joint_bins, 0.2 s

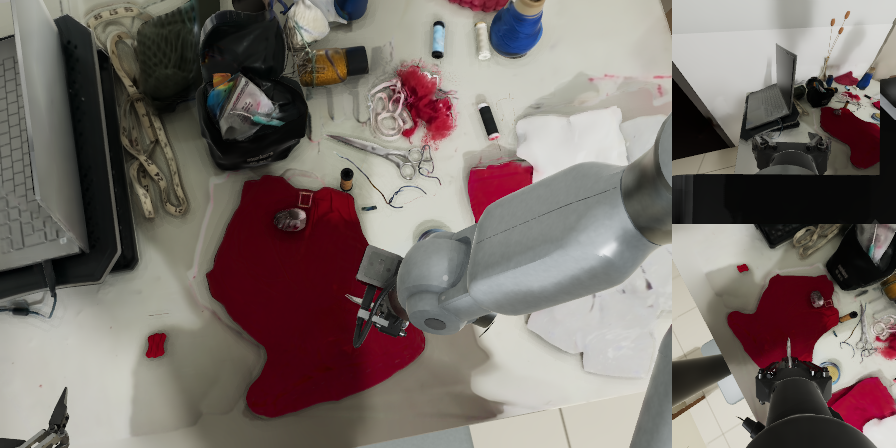R joints 51 64 -124 120 112 -20 17, 330 -105 74, 9 15 -98, 87 -49 0, 8. L joints 117 -69 -73 -137 -23 34 32, 292 337 208, 78 -20 -59, -26 -97 -1, 89. Camera 159 -9 1215, 25 -5 -97, -18 -98 0

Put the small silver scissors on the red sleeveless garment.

125 133 132 122 130 127 126 0 128 128 128 128 128 128 128 255
